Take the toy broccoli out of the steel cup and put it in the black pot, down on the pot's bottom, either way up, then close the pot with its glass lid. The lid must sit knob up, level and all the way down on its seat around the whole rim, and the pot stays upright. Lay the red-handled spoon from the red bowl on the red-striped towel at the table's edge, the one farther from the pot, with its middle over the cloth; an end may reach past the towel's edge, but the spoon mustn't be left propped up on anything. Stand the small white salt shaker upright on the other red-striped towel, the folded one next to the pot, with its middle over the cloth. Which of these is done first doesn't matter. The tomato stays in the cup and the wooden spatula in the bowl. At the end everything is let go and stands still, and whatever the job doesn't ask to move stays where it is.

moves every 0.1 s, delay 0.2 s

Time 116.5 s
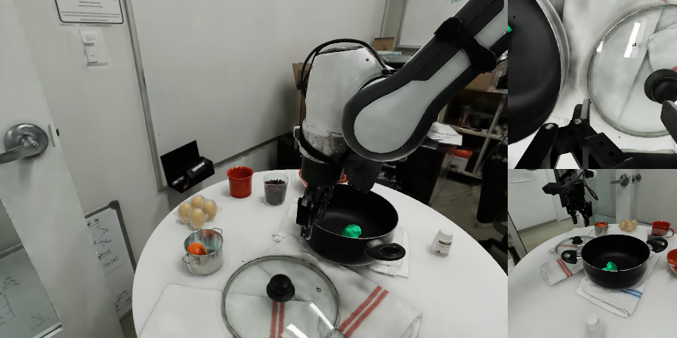C527 R528599367499600500445499417066e614464327

R471528480501506498500
R480525490501505498500
R486521496501503498500
R490513501
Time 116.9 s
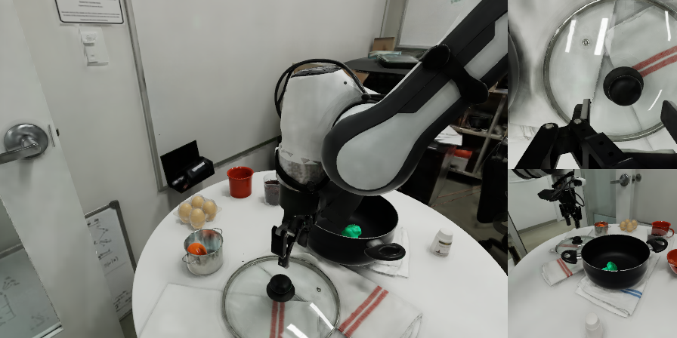C527 R519606357499600499440499420066e608469323

R493507504
R495503505
R497502504
R498502503
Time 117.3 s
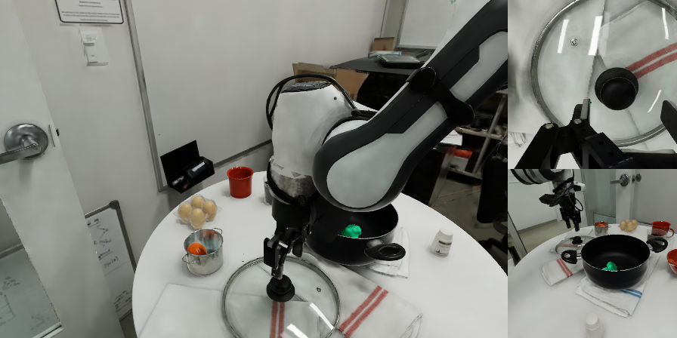C527 R518609356499600499439499421066e605472323

R499502501
R499502500
hold
hold
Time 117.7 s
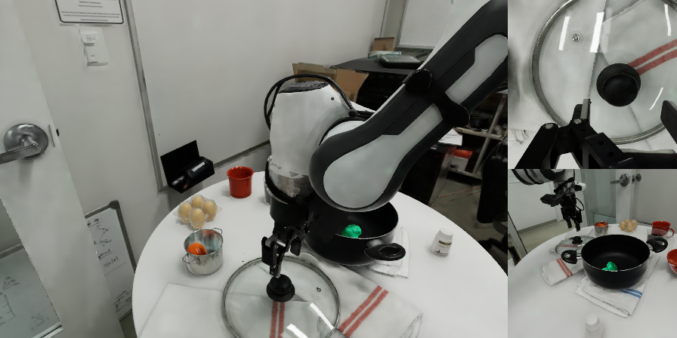C527 R517609357500600500439500421066e605473322

hold
hold
hold
hold
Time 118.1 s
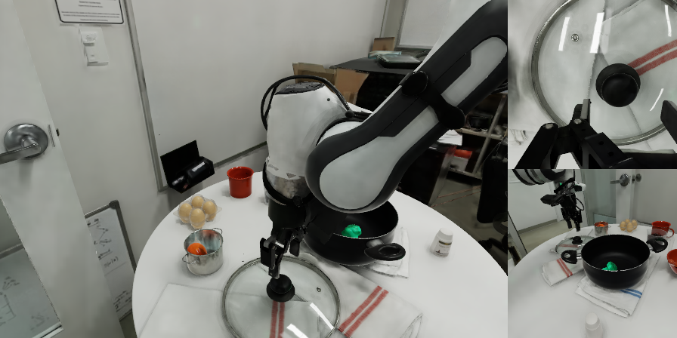C527 R517610357501600500439501421066e604474322

hold
R500507499
R499515499
R497526499
R495534500
R493535501
R492534502
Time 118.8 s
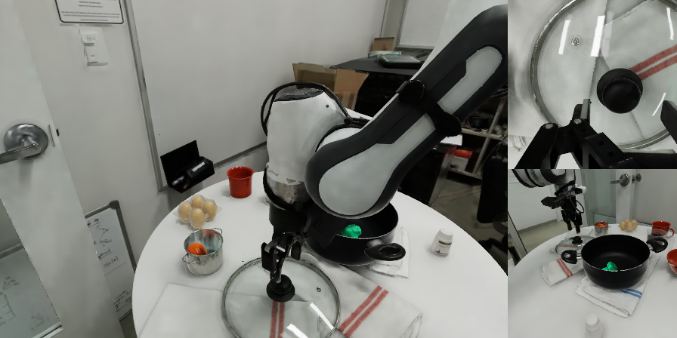C527 R518614356502600499438501421066e603477323

R492527502
R492520503
R492511503
R492505503
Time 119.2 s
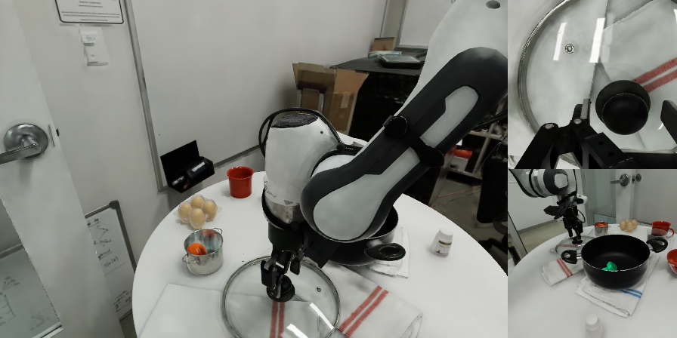C527 R518623356503600499438501421066e601482323

R493501503
R494500502
R496501502
R496501502
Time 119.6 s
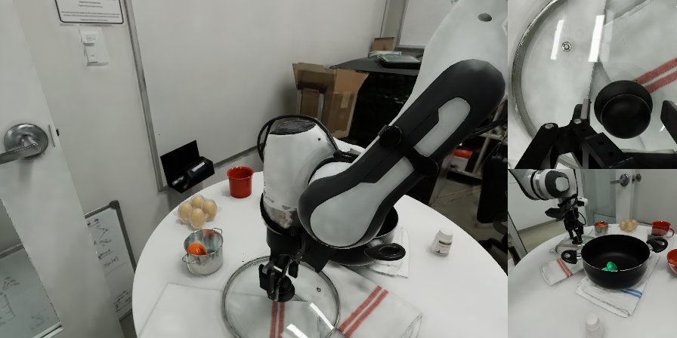C527 R517624356502600499438501421066e600484324

R497501501501500502460
R498501501501500501460
R500501500500500501460
R501500500500500500460
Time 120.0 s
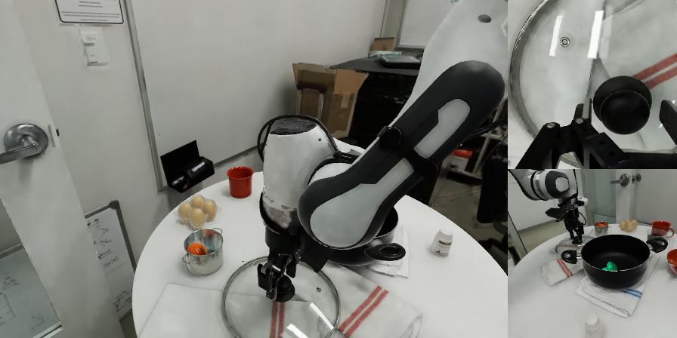C527 R515624357501600500438500421054e600485323

R500500499500500500460
R500500499500500500460
R500500499500500500460
hold
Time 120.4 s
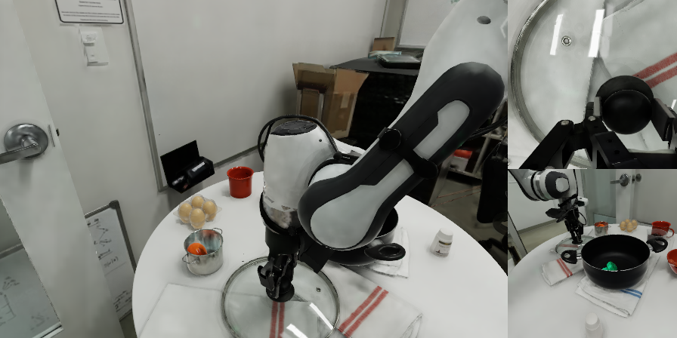C527 R516624357501600500438500421046e600484323

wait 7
R501489499
R501478499
R501456499
R501434499
R504411501
R509395502
R527400515
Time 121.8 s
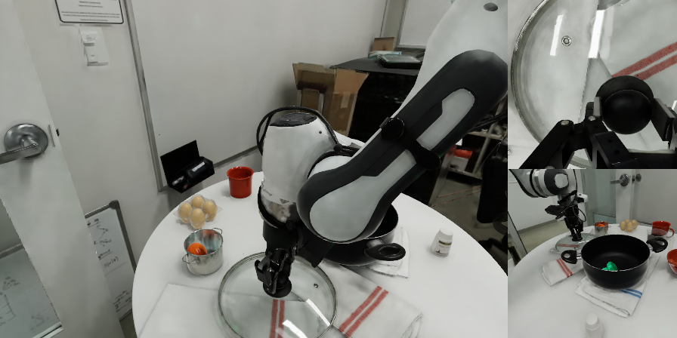C527 R513616357499600501438500421046e602479322

R543410527
R561440542498500498490
R572465553497499498490
R576484557497498499490
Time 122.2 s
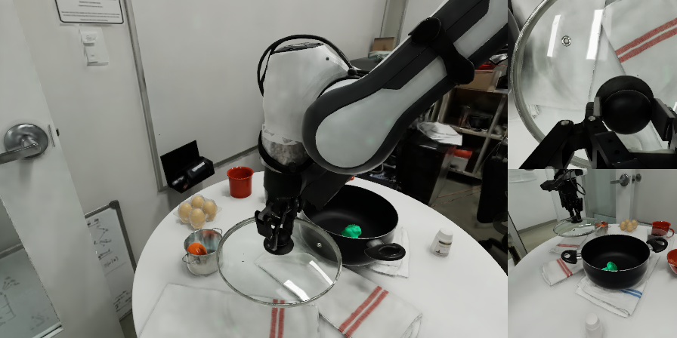C527 R517592365499600503437502422046e610466322

R574493558497498499490
R569495557497498501490
R564493557498498502490
R558490553498497502490
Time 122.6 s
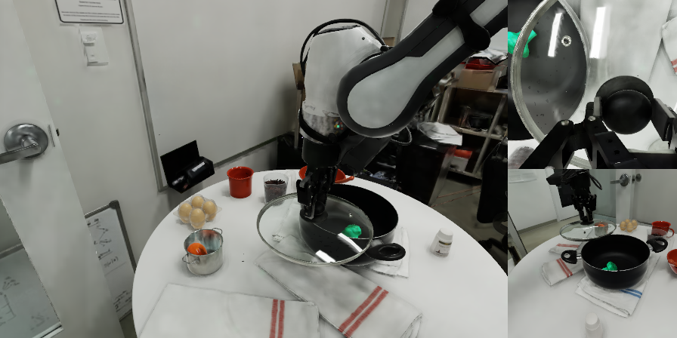C527 R539593384502600501437503423046e618460329

R553488550499497502490
R544486541499497502490
R536486533499498502490
R525486523499498503490
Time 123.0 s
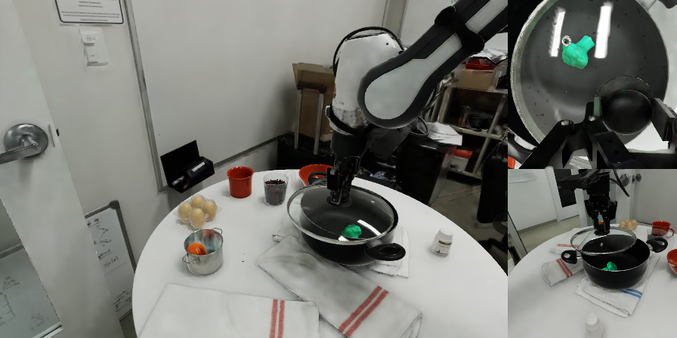C527 R556595400503600501437502423046e624460335

R517486515499497503490
R510486508499497503490
R505486503499497502490
R502486501499498502490
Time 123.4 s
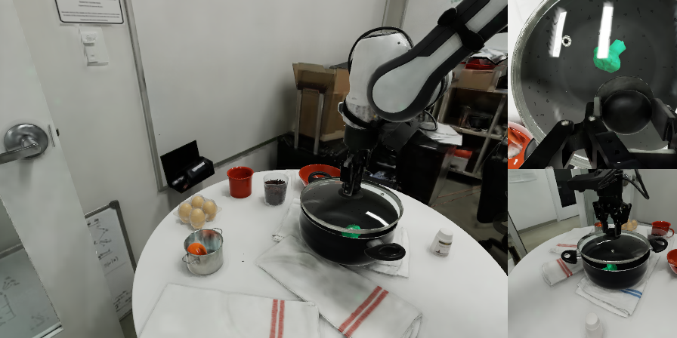C527 R562595406502600501437502423046e627460338

R502485501499498502490
R502485501499498502490
R502485501499498502490
R502486501
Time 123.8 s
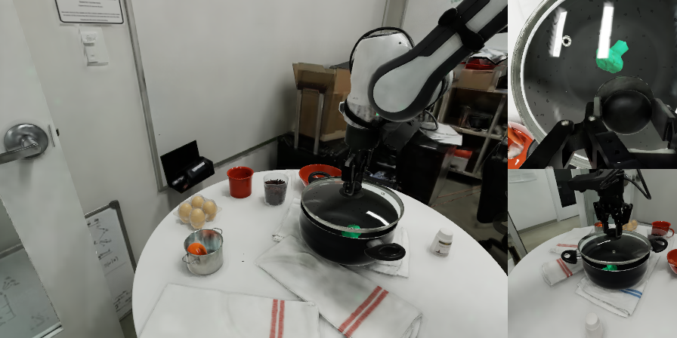C527 R562595407502600500437502422046e628460338

R503488500
R504492499
R504497497
R503501497
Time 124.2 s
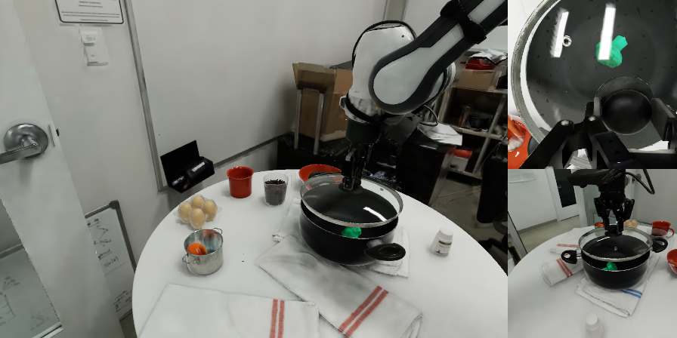C527 R562592408500600501438501421046e628458337

R501502497
R500502499
hold
R498501501
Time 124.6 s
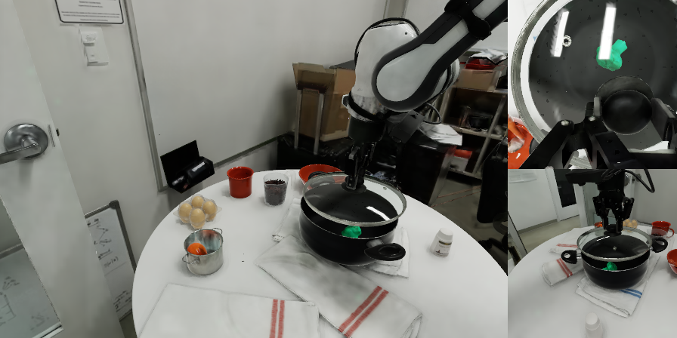C527 R563592407501600500438500421046e629457337

R498501501
R498501501
R498501501
R498501501
R499501501
R499501502
R499501502
R498508502502500502490
R498515502504500504490
R497520502505500504490
R498523501505500504490
R500522500504500503490
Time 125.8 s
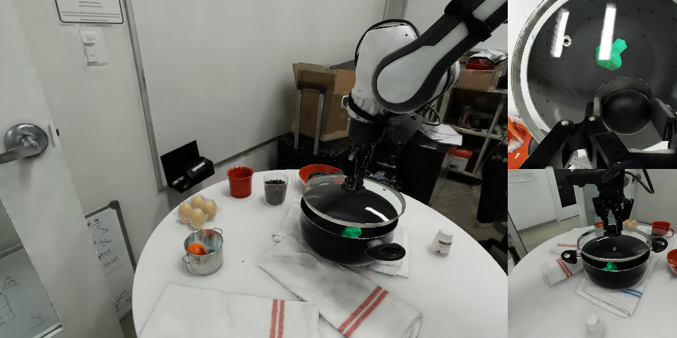C527 R562593407499600501438500421046e629458337

R500519501503500502490
R500516501503500501490
R500513502
R500510503503500501490
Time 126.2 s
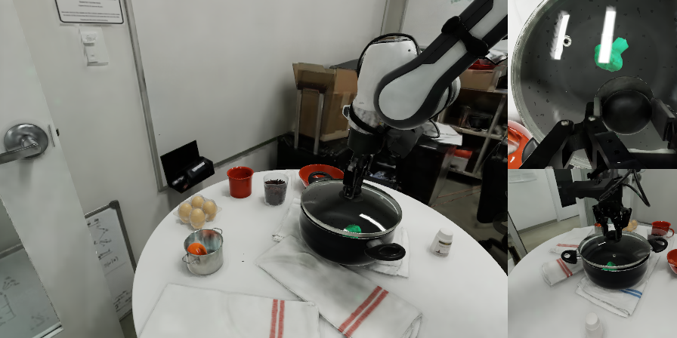C527 R562599406497600502438500421046e628460338

R500507503
R500506503
R500506503
R500506503
R501506502
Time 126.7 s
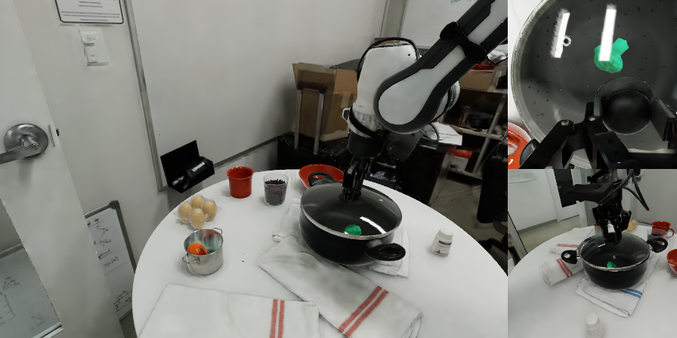C527 R562600406497600503438500421047e627461339

R502506501502500500524
R502504500501500499524
R501500500501500499524
R500498498500500499517
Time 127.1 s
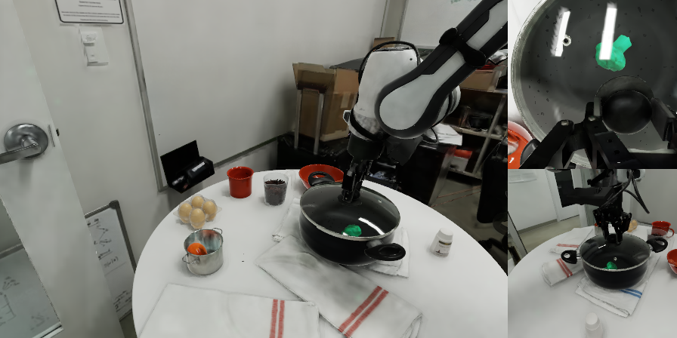C527 R562602407495600505438501421052e627462339

R501498498500500499509
R501499498
R502499499
R503500499
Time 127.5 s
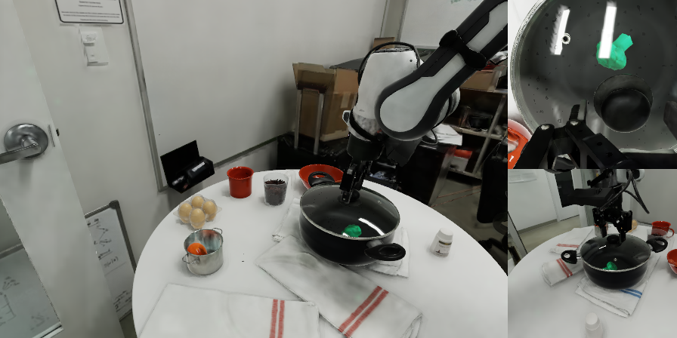C527 R562601407496600505439502421070e627462339

R503500499
R502500498
R502500498
R502500497
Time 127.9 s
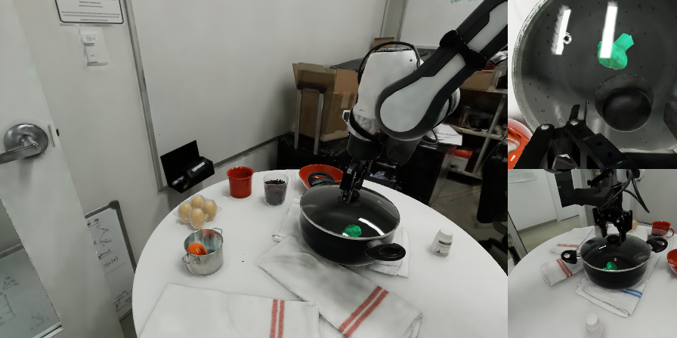C527 R562601408496600506438502421070e627462339

R501500498
R501499498
hold
hold
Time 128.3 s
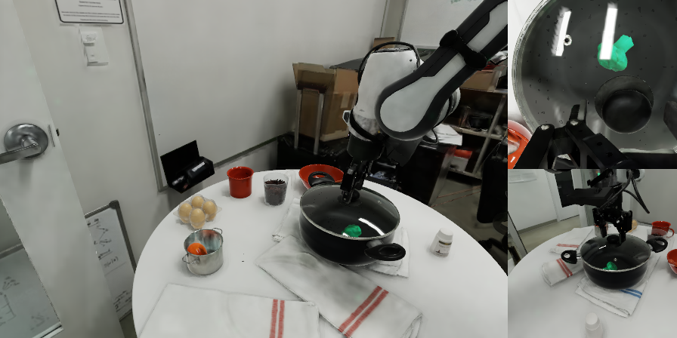C527 R562601407496600505438502421070e627462339

hold
hold
hold
hold
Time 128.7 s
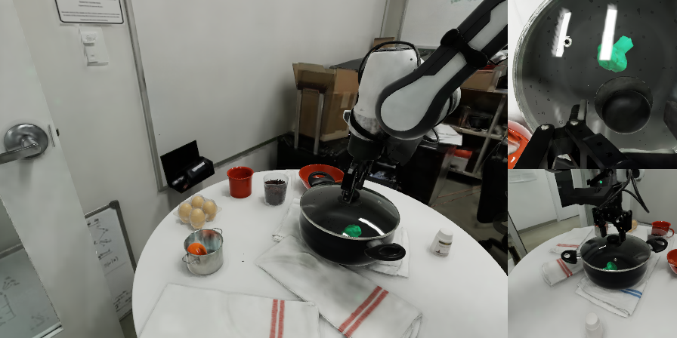C527 R562601407496600505439502421070e627460338

R500491500
R500481500
R512468497500503500500
R525458494499506500500
R548467489498513500492
R567478486498520500492
R580491482497525501494
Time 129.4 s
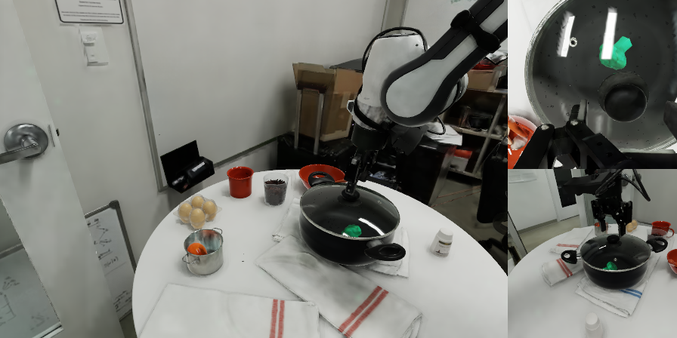C527 R566592407498600505435503424068e631455335

R584499480497527501500
R582504480498528502500
R579505481499528503500
R574512483500528503500
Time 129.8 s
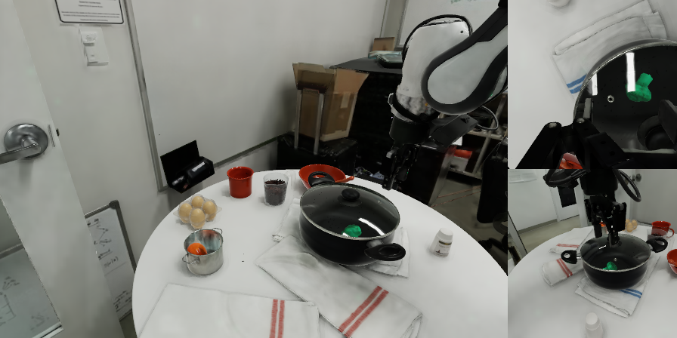C527 R591591402502600502419502442062e639447331

R572517484500528503500
R559527488500526502500
R548535492500524502500
R530538497501520502500
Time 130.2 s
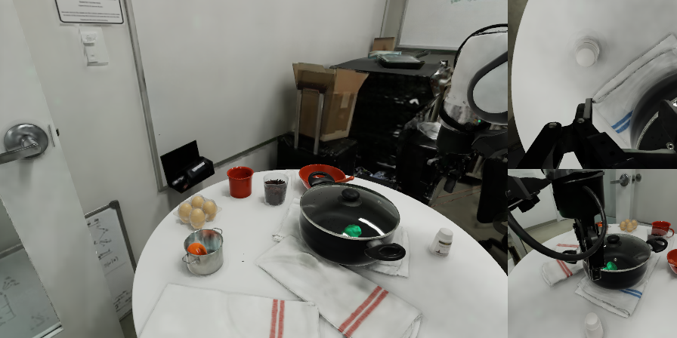C527 R614596396502600499406502466062e644443330

R517541502501517502500
R507536506502513502500
R502531509502510502500
R498521510502507502500
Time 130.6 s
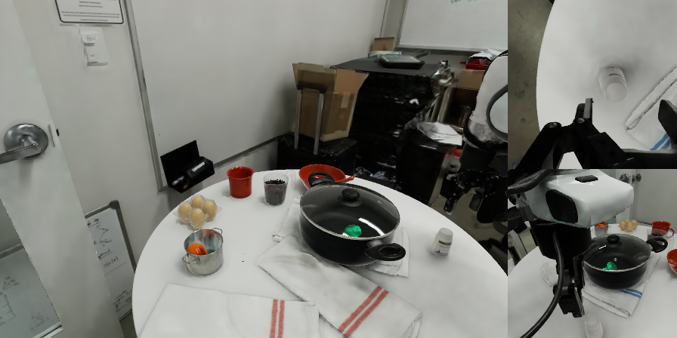C527 R623605393502600498402502482062e645445333

R496514512502504502500
R495509514502503502500
R494506514502502502500
R494506514502502502500
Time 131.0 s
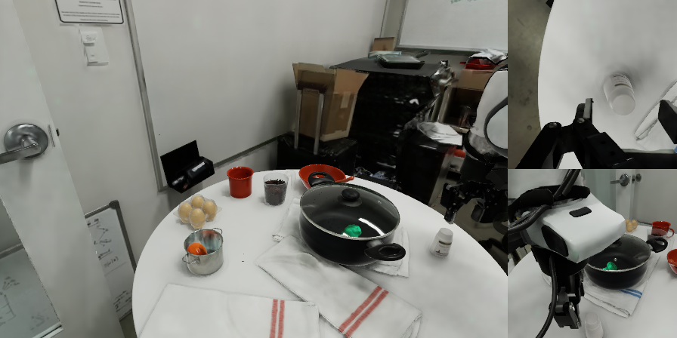C527 R624608392502600498401502486062e643448336

R495507513502502502500
R496507511
R498507507
R500505504
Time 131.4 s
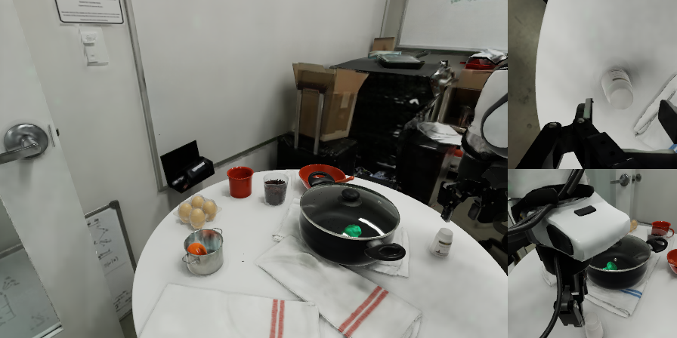C527 R623609394501600500401501488062e643449336

R500502502
hold
R500497500
R500497499
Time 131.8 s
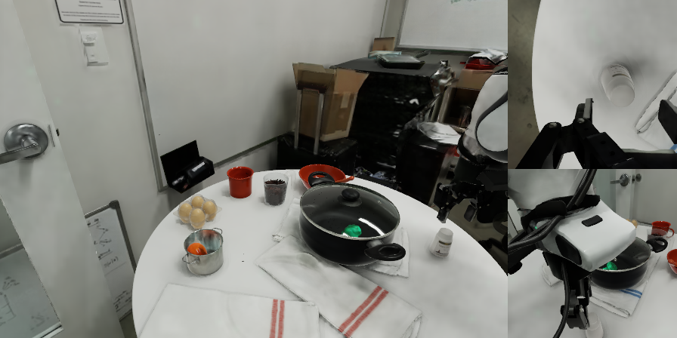C527 R623611395500600500401500489062e643451338

R501497498
R501497498
R501497498
R501497498
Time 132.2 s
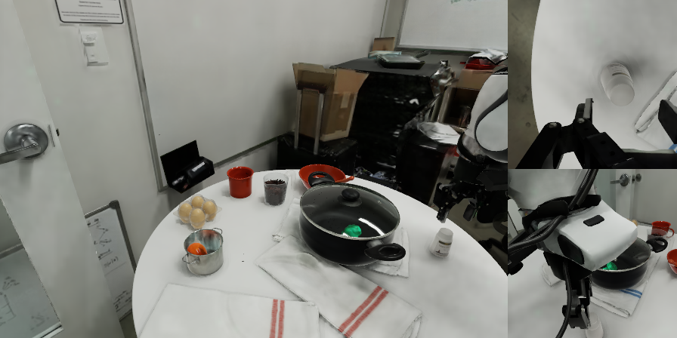C527 R622611396500600500401500488062e642451338

R501497498
R501497498
R500508500
R499518501
R498533501
R497545503
R497553505
R498555507
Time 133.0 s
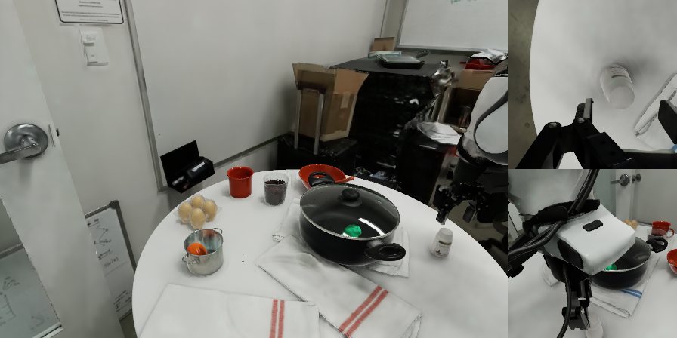C527 R622614395500600500401500488062e642454341

R498548507
R498539507
R497527507
R496517507
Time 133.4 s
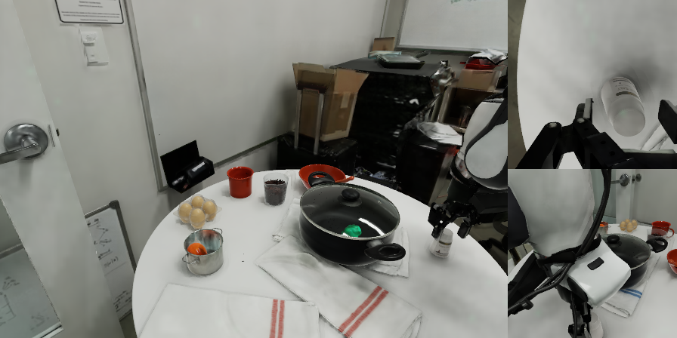C527 R623626395501600499401500488062e639461347

R496511506
R497508505
R498508504500500500460
R499508504500500500460
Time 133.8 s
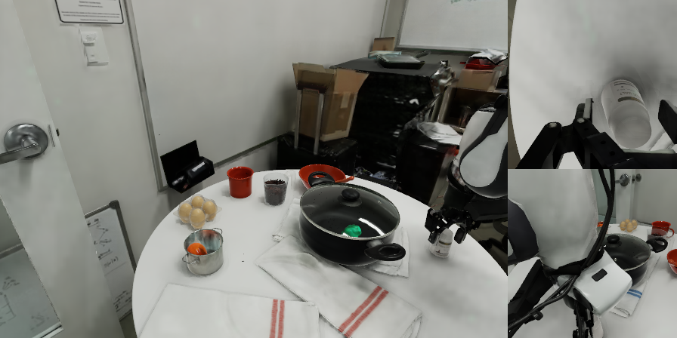C527 R622628395500600500401500488062e638465349

R499508503500500500460
R499507502500500500460
R500504501500500500460
R500504500500500500464
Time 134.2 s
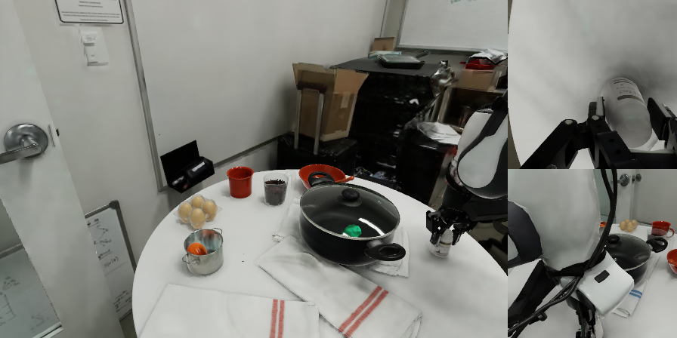C527 R622629396500600500401500488036e638465349

R500504500500500500464
R500504500500500500464
R500504500
R500503500
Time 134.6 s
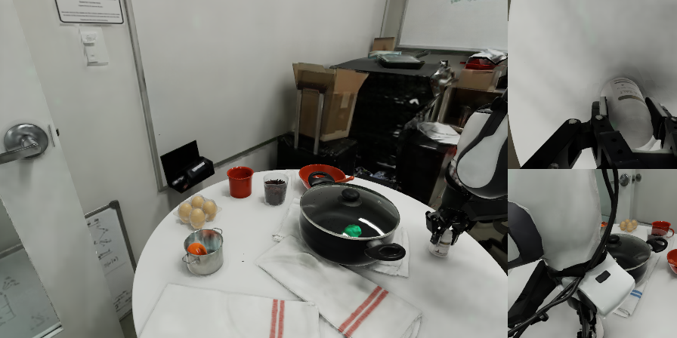C527 R622629397500600500401500488036e639464349

R500503500
R500503500
R500503500
R500503500
R500503500
R500503500
R500503500
R500503500
R500503500
R500503500
R500503500
R500503500
R500503500
R500503500
R500503500
R500493500
R500482500
R500460499
R500439499
R498416495
R496401489
R480400479
R466406470
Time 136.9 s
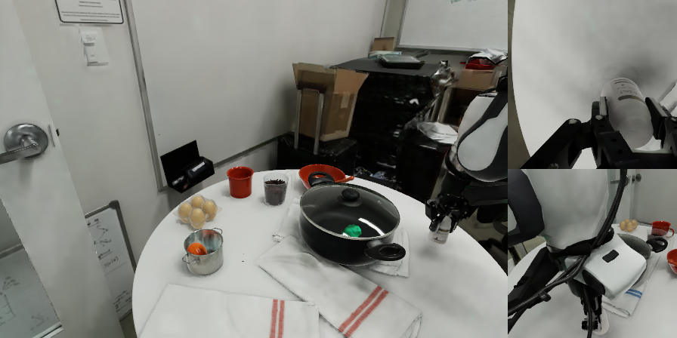C527 R620616401499600501401500488036e640456342

R448429462
R437450458498502498490
R432472458498502497490
R431485461499502497490
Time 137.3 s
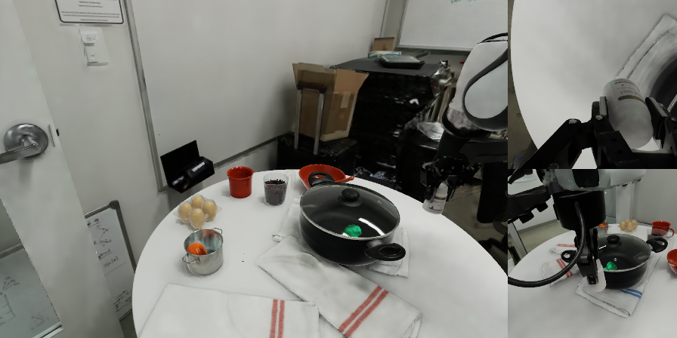C527 R604594396497600501401498486036e640444328

R430492467499502496490
R428494471499502496490
R426496475499503496490
R424497477500503496490
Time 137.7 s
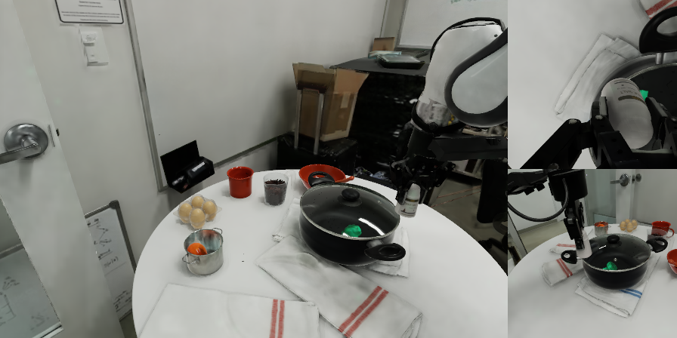C527 R581591384497600500401497486036e634444322

R424498478500503496490
R424498479501502496490
R424502479501502496490
R424505480501502496490
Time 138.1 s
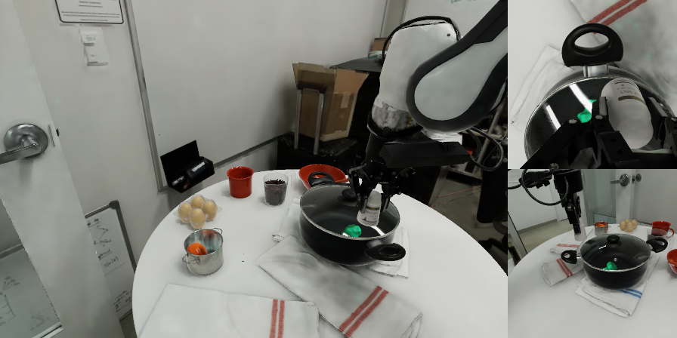C527 R557591376497600499401497486036e625449320

R436526485501502495490
R448546490501503495490
R470563497502503495490
R486572503502503496490
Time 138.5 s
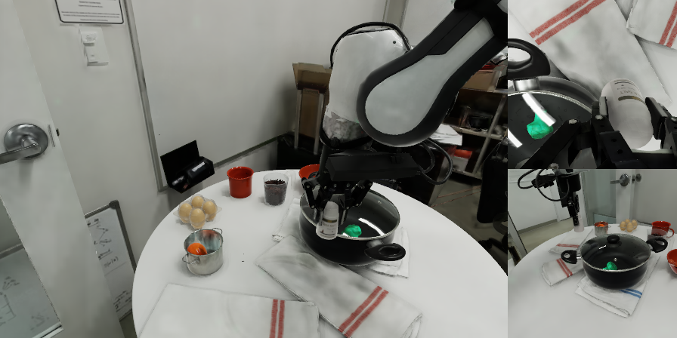C527 R535596369497600498401496486036e614458319

R494566507503502497490
R496555507503502498490
R495537506503502498490
R494523506502502499490
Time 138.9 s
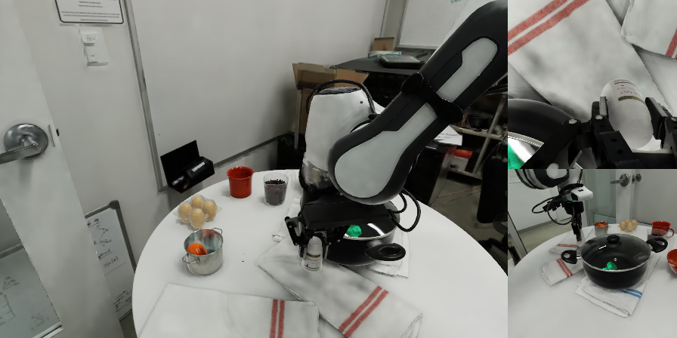C527 R533618368500600498401499486036e605472322

R494512505502502499490e496514505
R494507505502502500490
R496504504502502500490
R497504504502502499490
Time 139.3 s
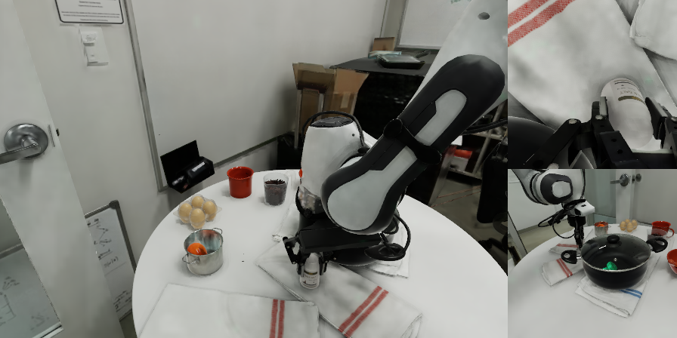C527 R532627369500600498401500486036e602480324

R498500504502502499490
R499500503502502498490
R500500503502501498490
R500500502502501498490
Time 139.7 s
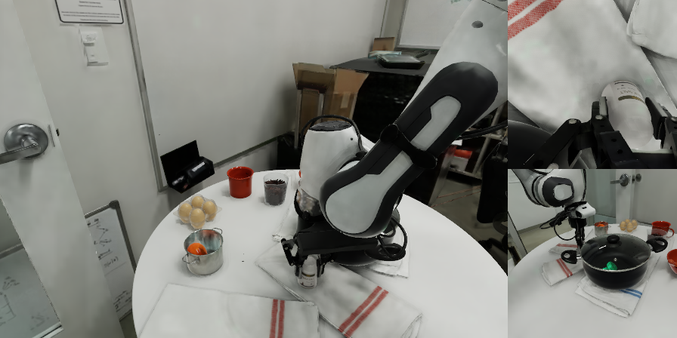C527 R532628369499600498401499487036e602481325

R501500502502501498490
R501500502502501498490
R501500502
R502500501
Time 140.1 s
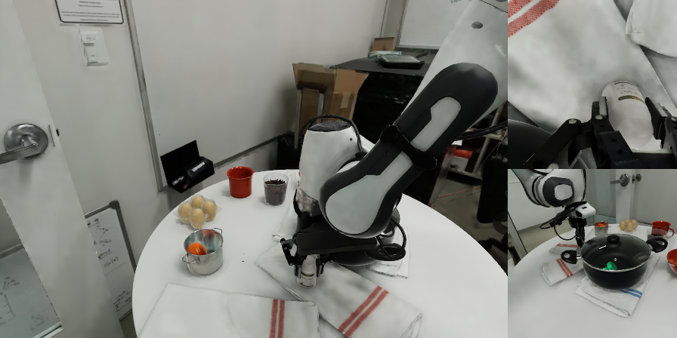C527 R531628369499600499401499487036e602482325

R502499501501501499540
R502499501500501499540
R502499500500500499540
R501498501500500500532
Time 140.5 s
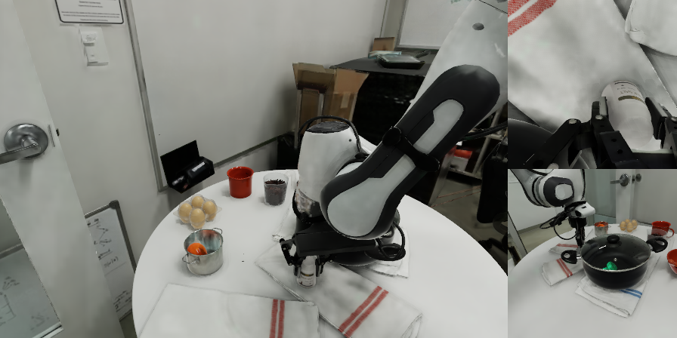C527 R532629369500600500401500488044e602482325

R499495501500500500524
R499494501500500500516
R499494500500500500507
R501495499
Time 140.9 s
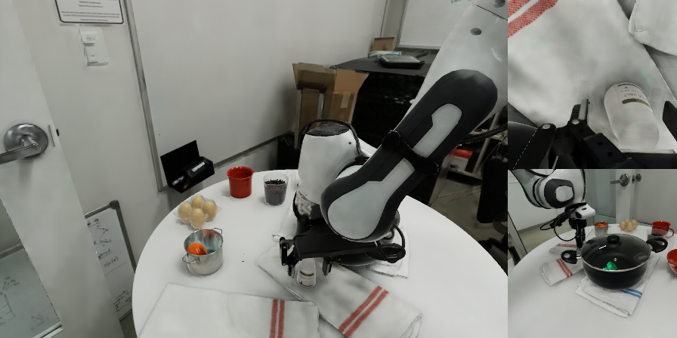C527 R532629370500600500401500488076e602483325

R502496498
R502496498
R502496498
R502497498
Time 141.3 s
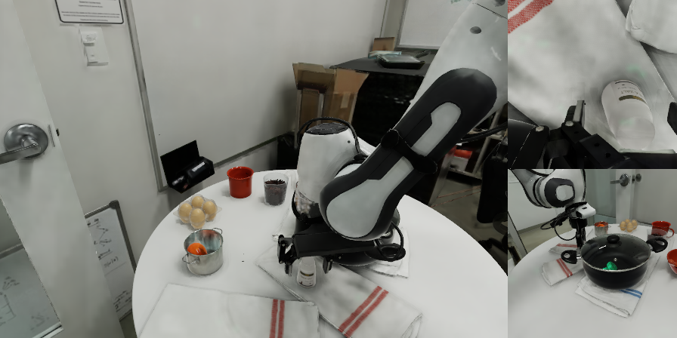C527 R531629370500600500401500488076e602483325

R502498498
R503499498
R503500498
R503500498
